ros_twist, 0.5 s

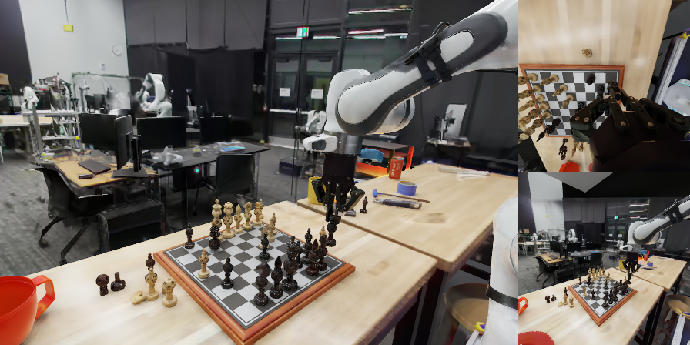R 379 -105 146, -1 1 -100, -100 -1 1, 17. Camera 28 472 418, 72 -65 -25, -66 -75 5

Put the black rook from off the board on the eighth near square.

twist: {linear: {x: 0.001, y: 0.000, z: -0.048}, angular: {x: 0.00, y: 0.00, z: 0.00}}
gripper: {position: 0.000}
